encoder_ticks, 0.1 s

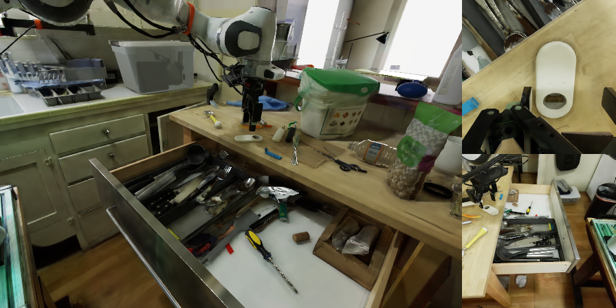R joints -6 46 -5 -65 5 110 18, 749 -121 53, 0 2 -100, 50 86 2, 75. Camera 186 -619 335, 62 63 -47, 74 -67 6
1978,2572,1987,1309,2106,3304,2249,75

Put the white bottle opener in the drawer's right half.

1978,2565,1983,1297,2097,3313,2245,76
